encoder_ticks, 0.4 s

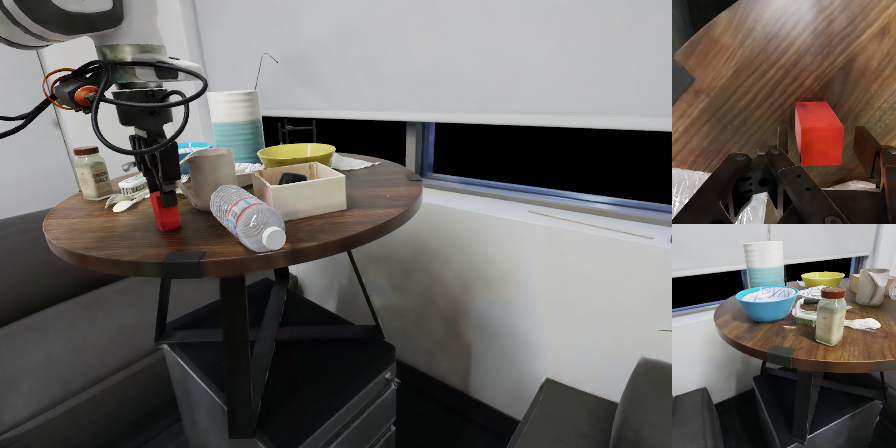R joints 11 -30 -17 -150 -10 121 14, 376 -43 52, 0 1 -100, 20 98 1, 52. Camera 75 -612 221, 74 56 -37, 59 -81 -4
2172,1703,1856,337,1929,3424,2210,52

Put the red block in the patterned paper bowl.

2170,1698,1860,335,1922,3423,2213,52
